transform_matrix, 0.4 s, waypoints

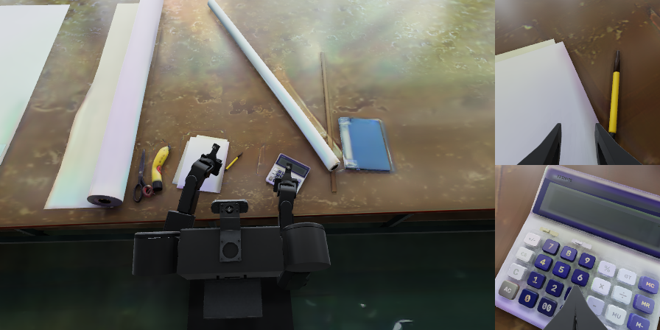R 397 -230 42, 68 -11 -73, -17 -99 -1, 0. L 496 82 68, 65 -34 -68, -50 -86 -5, 29. Camera -150 -34 1213, 47 -2 -88, -3 -100 1
right matrix: 0.714 -0.167 0.680 0.397 -0.127 -0.986 -0.109 -0.230 0.688 -0.008 -0.725 0.042; gripper: 0.000
left matrix: 0.571 -0.504 0.648 0.496 -0.376 -0.862 -0.340 0.082 0.730 -0.049 -0.682 0.068; gripper: 0.029

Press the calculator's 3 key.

right matrix: 0.740 -0.208 0.640 0.393 -0.160 -0.978 -0.132 -0.227 0.653 -0.005 -0.757 0.044
left matrix: 0.587 -0.588 0.557 0.506 -0.442 -0.809 -0.387 0.047 0.678 -0.019 -0.735 0.048; gripper: 0.030
